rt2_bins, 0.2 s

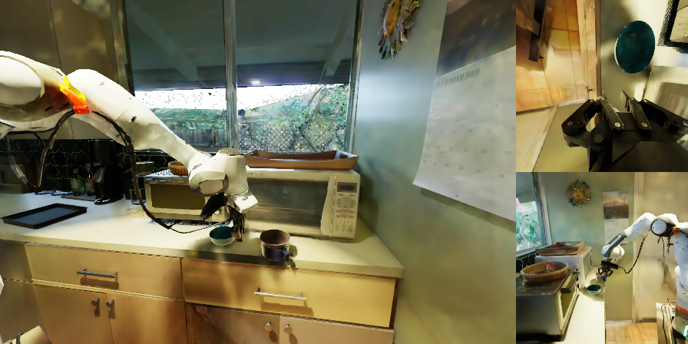R 593 -186 312, 27 10 -96, 90 33 29, 38. Camera 25 -580 689, 86 48 -19, 49 -87 0

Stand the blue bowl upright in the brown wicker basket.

0 123 147 128 128 128 128 145
